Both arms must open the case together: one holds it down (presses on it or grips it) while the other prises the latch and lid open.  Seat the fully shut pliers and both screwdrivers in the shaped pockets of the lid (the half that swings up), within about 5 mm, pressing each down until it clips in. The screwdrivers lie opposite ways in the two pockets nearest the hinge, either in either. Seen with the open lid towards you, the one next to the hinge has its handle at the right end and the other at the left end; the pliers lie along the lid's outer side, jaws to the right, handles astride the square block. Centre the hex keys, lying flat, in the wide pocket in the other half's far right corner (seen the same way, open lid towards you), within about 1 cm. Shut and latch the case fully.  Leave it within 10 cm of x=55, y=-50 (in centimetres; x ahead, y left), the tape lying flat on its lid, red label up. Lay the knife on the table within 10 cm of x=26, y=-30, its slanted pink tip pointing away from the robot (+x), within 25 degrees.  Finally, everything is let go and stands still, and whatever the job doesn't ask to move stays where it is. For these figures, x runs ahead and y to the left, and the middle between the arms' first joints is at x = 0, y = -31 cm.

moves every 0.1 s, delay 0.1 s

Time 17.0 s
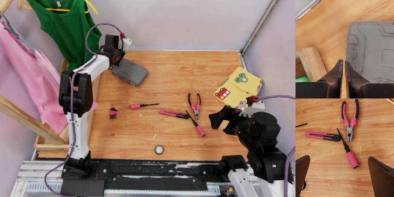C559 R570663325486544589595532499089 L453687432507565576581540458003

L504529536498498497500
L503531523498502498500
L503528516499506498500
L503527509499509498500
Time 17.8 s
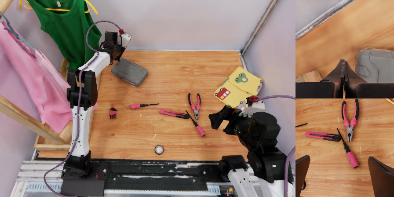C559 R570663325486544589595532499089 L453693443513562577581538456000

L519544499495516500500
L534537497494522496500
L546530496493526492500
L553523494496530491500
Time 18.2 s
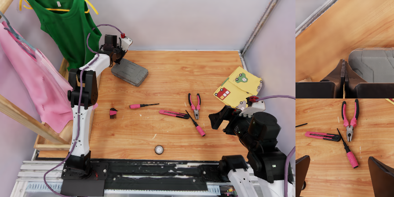C559 R570663325486544589595532499089 L456699443523564573576535445000

L557521491497532490500
L556525482496532494500
L559528478494532497500
L559530475493530500500
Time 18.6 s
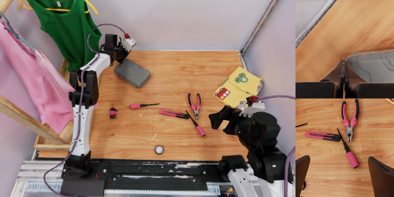C559 R570663325486544589595532499089 L465698443543561567565531430000

L560532471492529501500
L556533464489524503500
L550532460487518505500
L532518474490513501500
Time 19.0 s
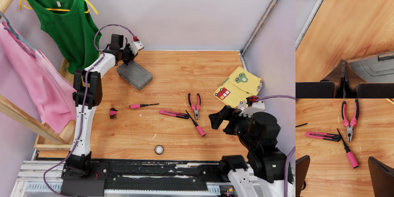C559 R570663325486544589595532499089 L478698438555562557548532418000

L518505486492511497500
L509483490494509495540
L507464491497507495540
L500472482498507495540
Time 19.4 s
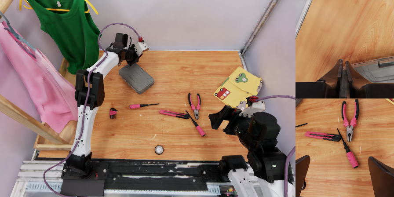C559 R570663325486544589595532499089 L484695434559564550542528414022

L496479473499507495540
L492483461499507494540
L490486457500507494533
L488490453499508493511
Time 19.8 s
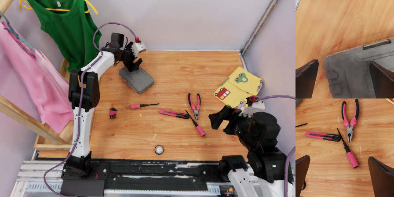C559 R570663325486544589595532499089 L480693425561565545541522412079

L487495450499508493506
L486499448497508493500
L486500448497507494500
L488499456498506494500
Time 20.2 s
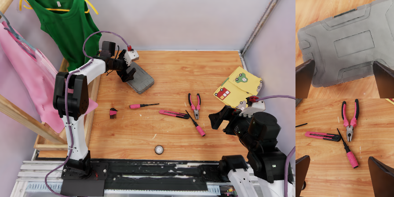C559 R570663325486544589595532499089 L473693408564566539540515410087

L490500461498505495500
L496499477499505496500
L502499489500505496500
L506499497501505497500
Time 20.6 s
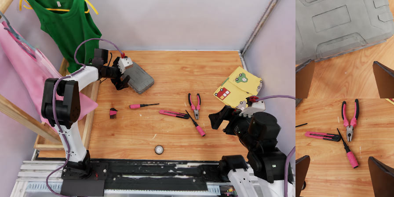C559 R570663325486544589595532499089 L468693397566566537540512409087

L507501497500505497500
L507501497500505497500
L507501497500505497500
L506501497500504497500
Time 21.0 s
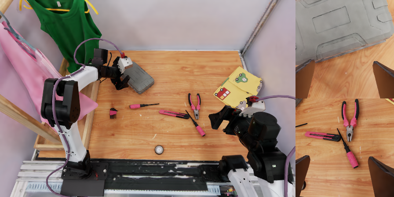C559 R570663325486544589595532499089 L468692397567565537538512408087

L504502498499503498500
L502503499
L501504499
L500504500
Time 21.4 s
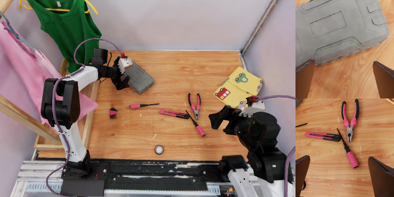C559 R570663325486544589595532499089 L470691396570563535536512407087

L499505500
L499504500
L499504500
L499504500
L499504500
L499502501
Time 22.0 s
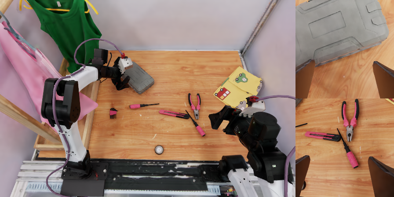C559 R570663325486544589595532499089 L470692396570563534535512407087

hold
hold
L499498501
L499497502
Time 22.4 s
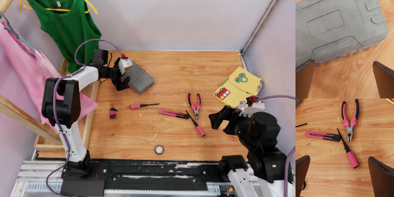C559 R570663325486544589595532499089 L470693396570563534535510407087

L499497502
L500497502
L500497502
L500498502
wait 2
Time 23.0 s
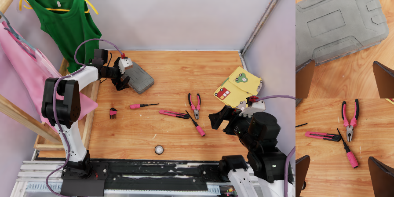C559 R570663325486544589595532499089 L469693396570563534535511407087

hold
L494499505497489498500
L489498509493478495500
L485498510492473494500
L483499509493472493500
L485508505496479495500
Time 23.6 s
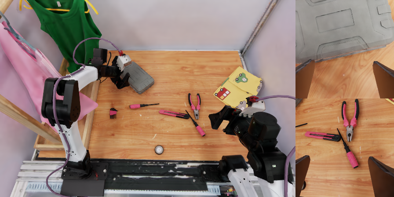C559 R570663325486544589595532499089 L467693398566563540549504413087

L489513503499485496500
L493517503501491498500
L497522502502494499500
L500527500500496500500
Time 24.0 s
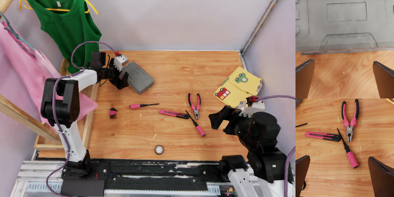C559 R570663325486544589595532499089 L465696400562562547561500421087

L503534498497497501500
L509531499497504499500
L515524501498510498500
L517511510505518498500
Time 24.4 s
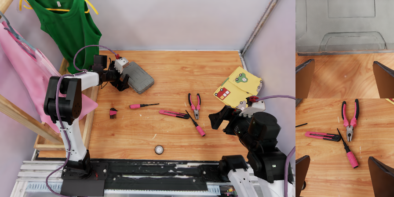C559 R570663325486544589595532499089 L464704400562564546562497421087

L520497519513525497500
L520489520519528499500
L520490516522530500500
L519492510522530499500
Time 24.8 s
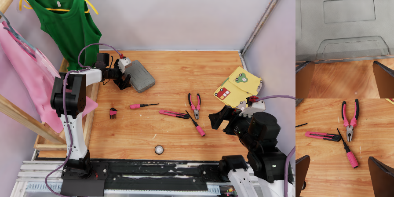C559 R570663325486544589595532499089 L469705406570560540546505411087

L520495507521531498500
L521499501512531494500
L522503495503531492500
R494496516503496502460 L521504494494526490500
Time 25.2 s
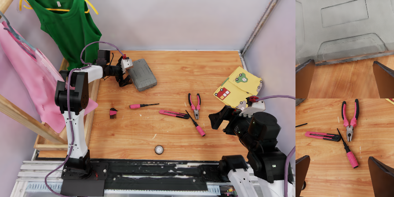C559 R570663325486544589595532499089 L473703411579553530522522405087

R488492532506493504460 L520507490487522490500
R483496549504490506460 L518508487482516490500
R482501558503489506477 L517507486479513491500
R481505563502488506482 L521505490475507488500
